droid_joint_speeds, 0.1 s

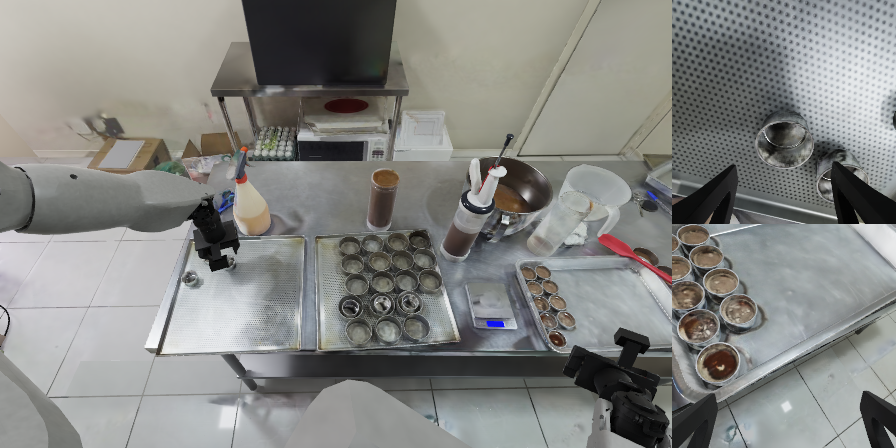R joints 6 -9 1 98 0 -41 0, 593 -280 99, 77 -7 -63, 3 -99 15, 89. L joints 45 82 -88 -85 -28 -25 41, 387 610 63, 0 0 -100, -78 62 0, 58. Torso joints -46. Base. Head 31 51. Camera 121 81 825, 53 33 -78, 53 -85 0

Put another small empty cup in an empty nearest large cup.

[0.00, 0.00, 0.00, 0.00, 0.00, 0.00, 0.00, 0.01, -0.01, -0.03, -0.01, 0.06, -0.04, 0.00, -0.10, 0.35, 0.000, 0.000, 0.000, 0.00, 0.00, 0.00]
